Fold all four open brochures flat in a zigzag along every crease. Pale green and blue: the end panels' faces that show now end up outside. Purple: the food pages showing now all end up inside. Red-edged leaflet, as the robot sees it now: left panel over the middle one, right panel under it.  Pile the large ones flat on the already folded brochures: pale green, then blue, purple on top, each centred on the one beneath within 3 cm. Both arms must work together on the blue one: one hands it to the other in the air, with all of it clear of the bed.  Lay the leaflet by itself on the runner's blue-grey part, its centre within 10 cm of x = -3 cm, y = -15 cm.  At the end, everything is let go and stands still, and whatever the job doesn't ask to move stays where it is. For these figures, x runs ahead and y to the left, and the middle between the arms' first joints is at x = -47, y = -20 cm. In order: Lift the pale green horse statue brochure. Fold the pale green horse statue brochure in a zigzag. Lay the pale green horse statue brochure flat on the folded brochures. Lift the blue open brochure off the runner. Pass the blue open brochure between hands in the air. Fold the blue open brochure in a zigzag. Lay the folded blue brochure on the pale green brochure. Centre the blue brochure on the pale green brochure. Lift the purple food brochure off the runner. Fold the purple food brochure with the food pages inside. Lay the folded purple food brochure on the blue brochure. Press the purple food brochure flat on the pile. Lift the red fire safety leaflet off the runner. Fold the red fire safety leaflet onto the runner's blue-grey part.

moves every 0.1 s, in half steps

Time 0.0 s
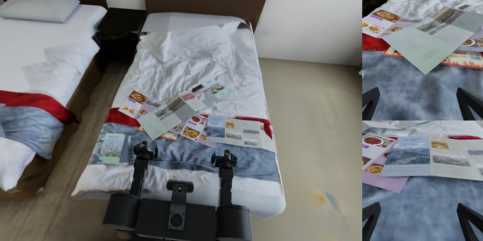C555 R574776382510540591599499489100e572783265 L457774395509537592599502489099e431783280

L490494498501514512500
L482486496505526522500
L447472487513538539500
L440464473517552545500
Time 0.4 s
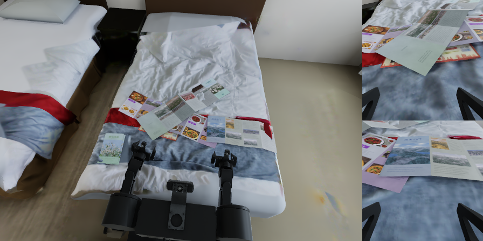C555 R574776382510540591599499489100e572783265 L455770393527534590591520465099e414776281

L419462466521552551500
L416460467524552548500
L429468473526550545500
L433478483524546544500
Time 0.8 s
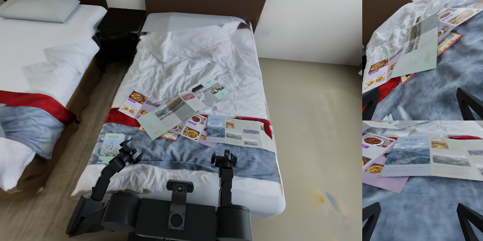C555 R574776382510540591599499489100e572783265 L443760386553528580558557442099e384753279

L450494504523538541500
L463500519522532538500
L494506537520528533495
L514506557522526534495
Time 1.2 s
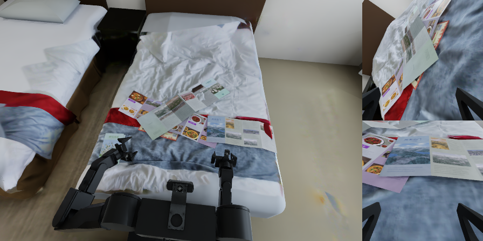C555 R574776382510540591599499489100e572783265 L439761389564531570523579443096e376741287

L531510568519524531500
L536518575519520531500
L543520576520522529500
L545520575521522527500
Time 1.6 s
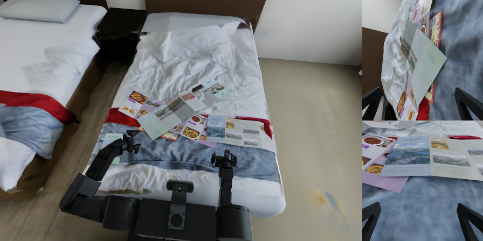C555 R574776382510540591599499489100e572783265 L446764403568537564493589456094e378741304

L536520566524528526500
L527520558525532527500
L521536551516520518500
L531548544507510508500
